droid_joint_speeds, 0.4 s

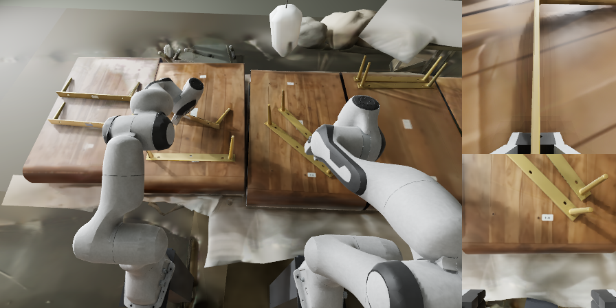R joints 1 -37 -1 -158 1 120 45, 336 -318 305, 0 2 -100, 0 -100 -2, 78. L joints 0 57 -6 -78 43 135 -59, 744 314 30, 15 40 -90, 94 -35 1, 5. Camera -182 4 1112, 54 3 -84, 5 -100 0

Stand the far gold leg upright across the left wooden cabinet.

[0.00, 0.00, 0.00, 0.00, 0.00, 0.00, 0.00, 0.00, 0.03, -0.28, -0.05, -0.16, -0.04, -0.04, 0.24, 1.00]
